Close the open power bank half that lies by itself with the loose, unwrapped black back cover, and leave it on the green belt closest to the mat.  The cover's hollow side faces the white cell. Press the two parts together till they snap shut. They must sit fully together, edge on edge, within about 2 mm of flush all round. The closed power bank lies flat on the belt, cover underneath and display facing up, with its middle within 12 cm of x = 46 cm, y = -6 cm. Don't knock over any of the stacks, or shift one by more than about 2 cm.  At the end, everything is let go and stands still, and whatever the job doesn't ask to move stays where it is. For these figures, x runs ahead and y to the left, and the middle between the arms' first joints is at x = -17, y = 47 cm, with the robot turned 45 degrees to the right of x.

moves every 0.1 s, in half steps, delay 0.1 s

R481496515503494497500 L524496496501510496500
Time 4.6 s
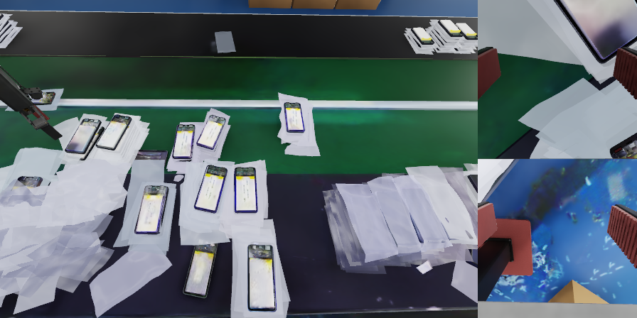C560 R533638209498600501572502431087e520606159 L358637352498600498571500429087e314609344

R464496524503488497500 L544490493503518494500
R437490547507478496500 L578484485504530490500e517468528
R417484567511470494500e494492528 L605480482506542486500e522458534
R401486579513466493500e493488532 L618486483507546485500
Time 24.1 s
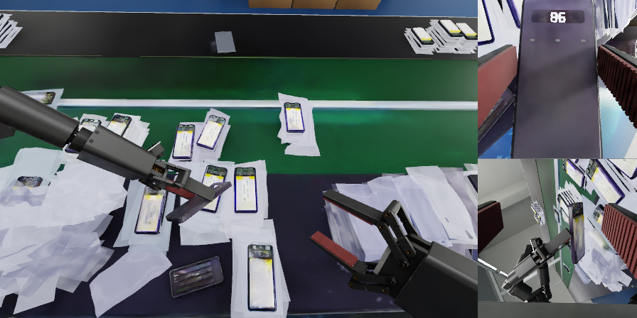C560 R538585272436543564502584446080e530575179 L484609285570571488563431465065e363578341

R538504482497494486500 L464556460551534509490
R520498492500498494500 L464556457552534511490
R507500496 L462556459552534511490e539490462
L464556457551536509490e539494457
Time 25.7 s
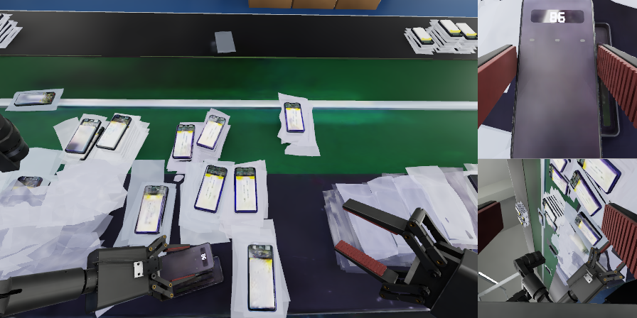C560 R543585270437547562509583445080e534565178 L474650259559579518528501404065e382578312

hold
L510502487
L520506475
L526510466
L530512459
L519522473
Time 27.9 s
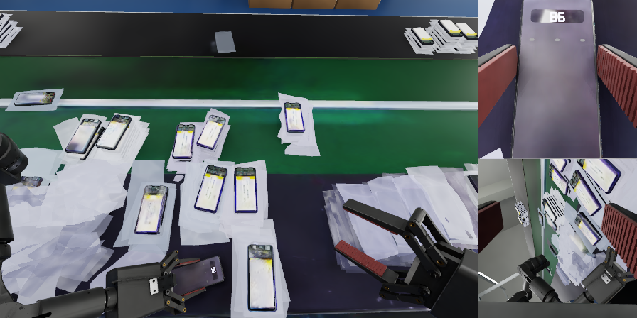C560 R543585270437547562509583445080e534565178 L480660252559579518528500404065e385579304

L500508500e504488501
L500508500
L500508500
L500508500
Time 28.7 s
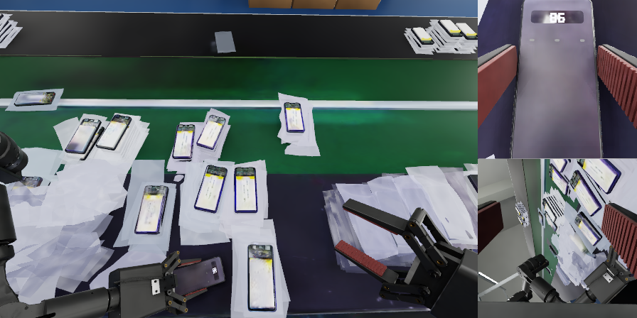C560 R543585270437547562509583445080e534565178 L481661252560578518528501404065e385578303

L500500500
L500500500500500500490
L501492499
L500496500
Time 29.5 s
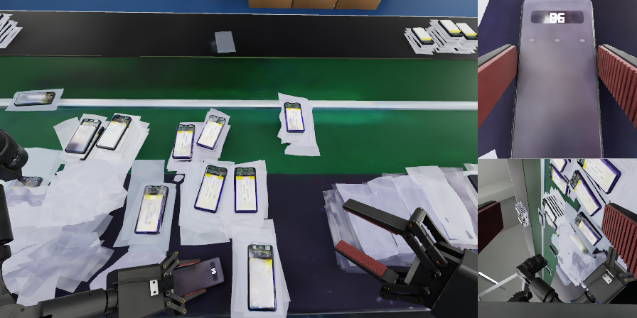C560 R543585270437547562509583445080e534565178 L480658251560578518528500404065e385576305

L475446538
L477462539
L481478532
L490492518
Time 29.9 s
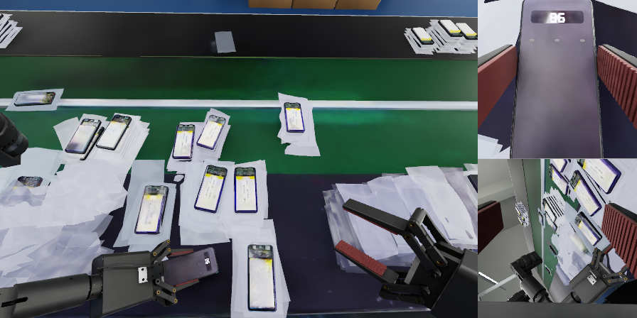C560 R543585270437547562509583445080e534565178 L476650258559579517528500404065e384573312

L498498507
hold
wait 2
L501476501
L503452506
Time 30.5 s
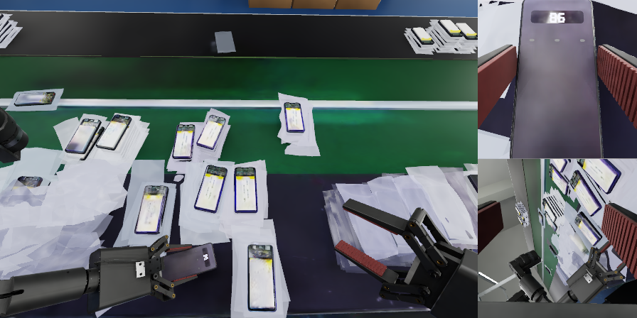C560 R543585270437547562509583445080e534565178 L475649259559579517528500404065e384570315

L508416514
L510390521
L526400555499502499490
L540420590e477474556
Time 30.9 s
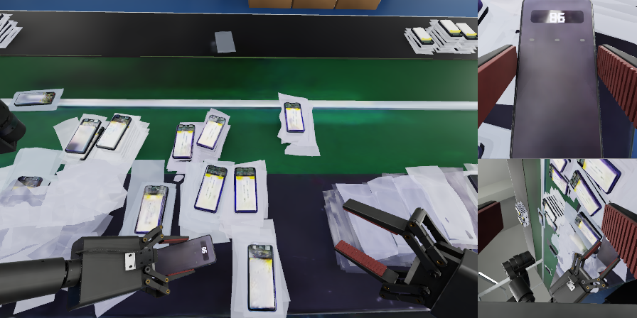C560 R543585270437547562509583445080e534565178 L478630264559579516525500403065e383564319

L549458617e467496560
L552490628
L552502631500500500490
L552502631
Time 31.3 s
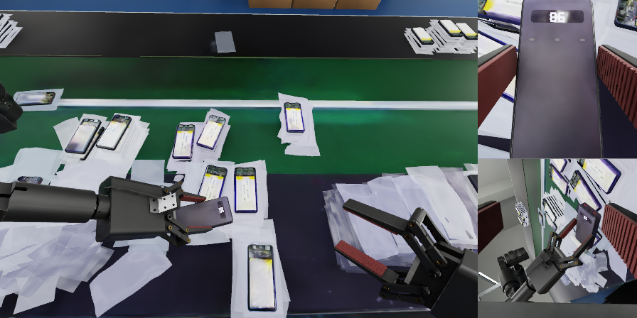C560 R543585270437547562509583445080e534565178 L489625289559579516524501403065e378561330

L551504632
L552504631497498500490e477512525
L551502629e484514515
L551502627497498500490
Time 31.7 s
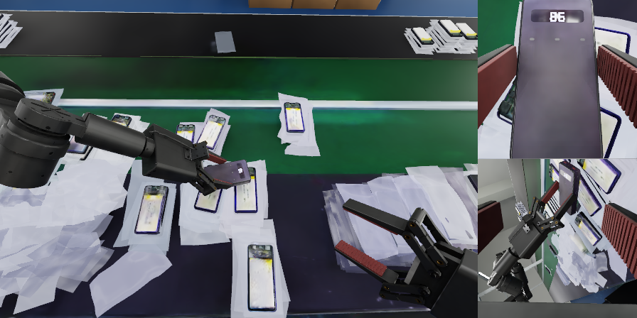C560 R543585270437547562509583445080e534565178 L500625316560579515523501403065e374561336

L551504627
L551506627499498499490
L543532604
L534560578
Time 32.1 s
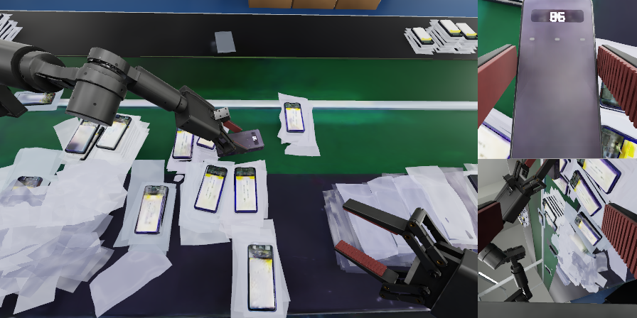C560 R543585270437547562509583445080e534565178 L510628342560578515523501403065e375563334

L516580543
L504590513
L500594500
L499594499
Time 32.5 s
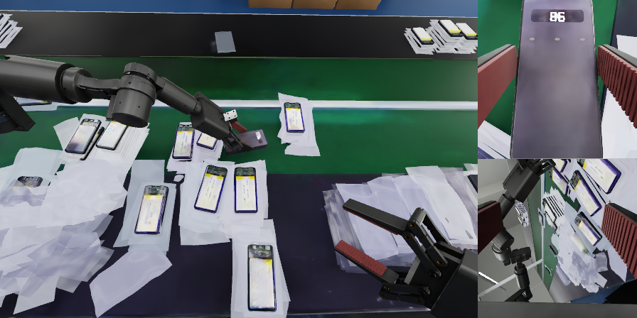C560 R543585270437547562509583445080e534565178 L513645348561578515524500403065e377569328

L499588499
L499584499
L499558499
L499534496
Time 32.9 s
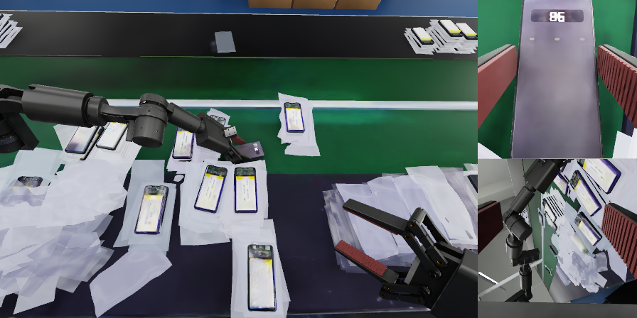C560 R543585270437547562509583445080e534565178 L512661347560579515524501403065e379576322

L500514497
L501508499
hold
hold
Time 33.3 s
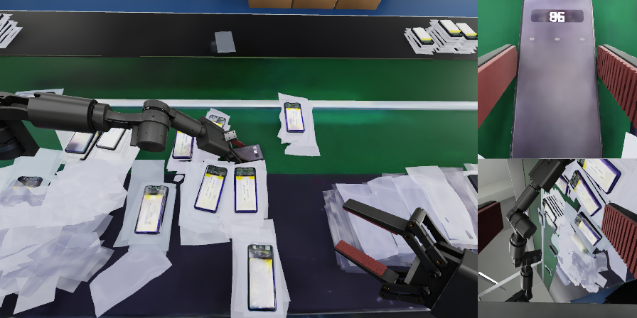C560 R543585270437547562509583445080e534565178 L513663348560578515524501403065e379577319

hold
hold
L499500499500502500514
L499500499500502500513
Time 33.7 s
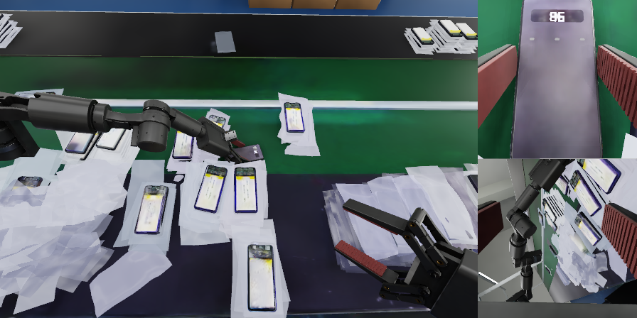C560 R543585270437547562509583445080e534565178 L513663347560578515523501403065e380577319

L500500500500500500513
L501500501500500500507
hold
hold
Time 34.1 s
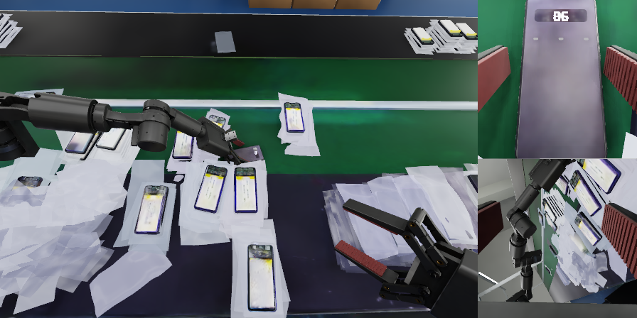C560 R543585270437547562509583445080e534565178 L513663348560579515523501403076e379577320

hold
L500472500
L500444500
L497414500
L493398501
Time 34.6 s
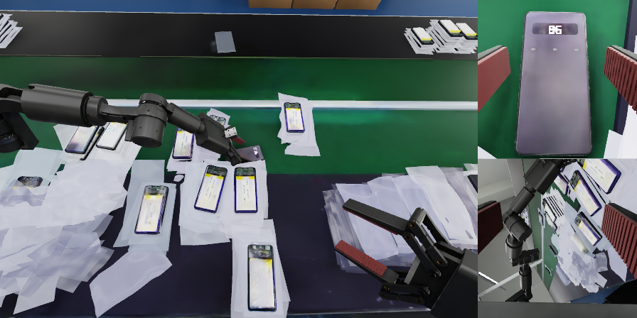C560 R543585270437547562509583445080e534565178 L512654346560579514523499403076e377573326

L479384498
L466378494
L470406490
L477438497
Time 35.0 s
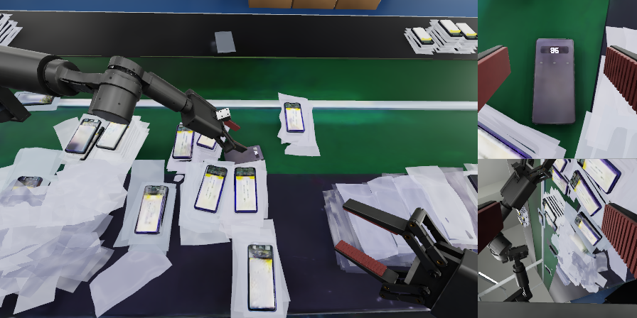C560 R543585270437547562509583445080e534565178 L507631345561578514523500403076e372565337

L490468498
L499490501
Le501510496
Le501510496
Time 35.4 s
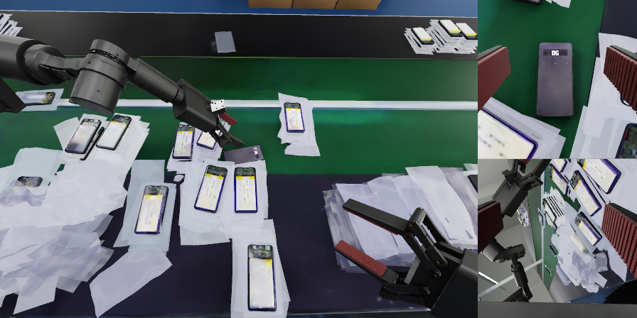C560 R543585270437547562509583445080e534565178 L506627345561578515523500403076e370563339

hold
hold
hold
hold
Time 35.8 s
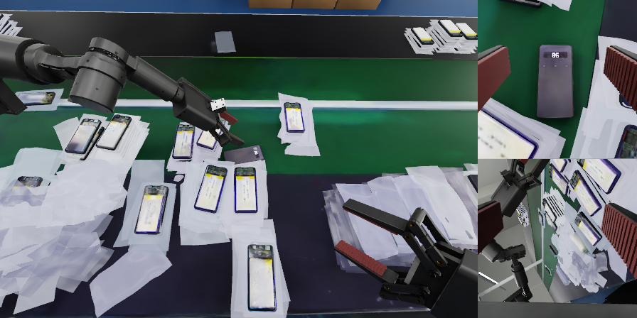C560 R543585270437547562509583445080e534565178 L506627344561578514523500403076e370563339

hold
hold
hold
hold
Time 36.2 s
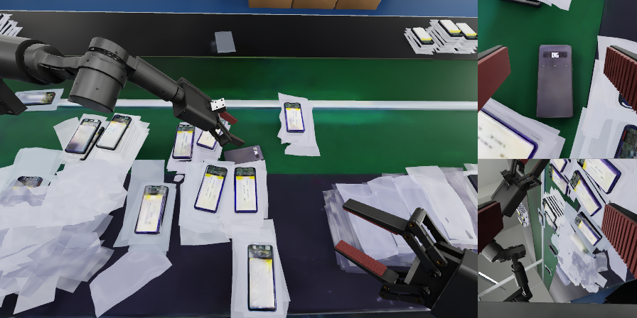C560 R543585270437547562509583445080e534565178 L506627344561578514523500403076e370563339

hold
hold
hold
hold
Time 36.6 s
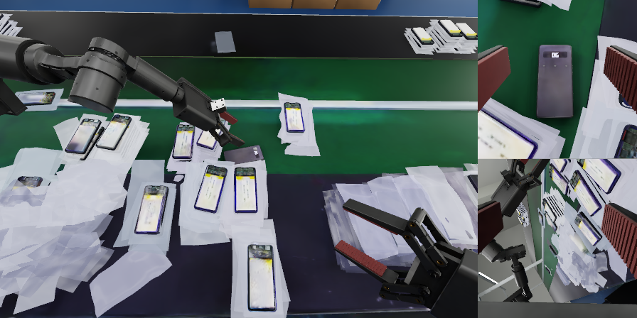C560 R543585270437547562509583445080e534565178 L506627344561578514523500403076e370563339

hold
hold
hold
hold
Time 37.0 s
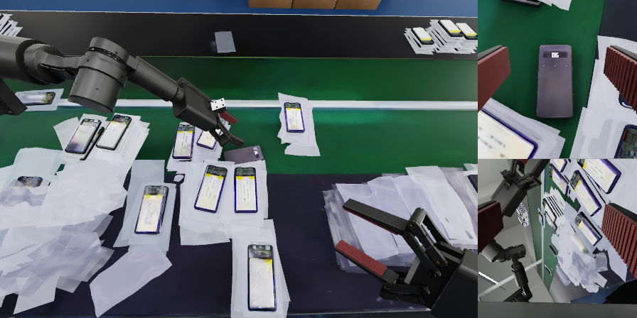C560 R543585270437547562509583445080e534565178 L506627344561578514523500403076e370563339

hold
hold
hold
hold
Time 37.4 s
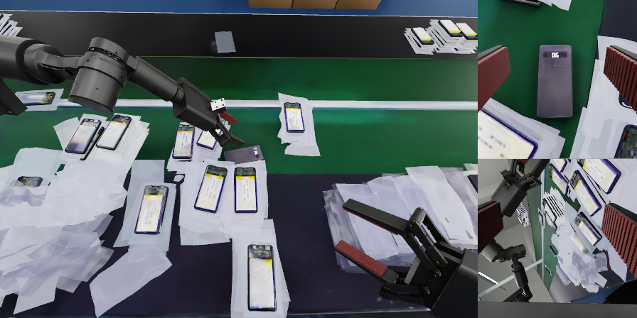C560 R543585270437547562509583445080e534565178 L506627344561578514523500403076e370563339

done
